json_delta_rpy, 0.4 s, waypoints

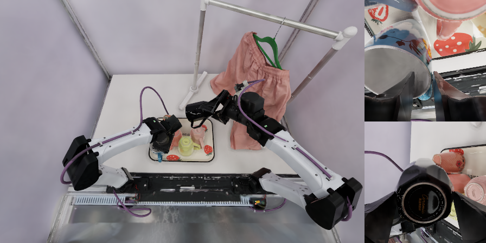R 270 -74 276, 67 64 -37, 6 -54 -84, 78. L 157 136 94, 20 1 -98, -31 -95 -7, 24. Camera -112 16 856, 49 3 -87, 1 -100 -3

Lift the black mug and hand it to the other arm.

{"right": {"grip": 0.45}, "left": {"position": {"x": 7.0, "y": -8.7, "z": 25.6}, "rotation": {"roll": -2.7, "pitch": -1.6, "yaw": 0.0}}}
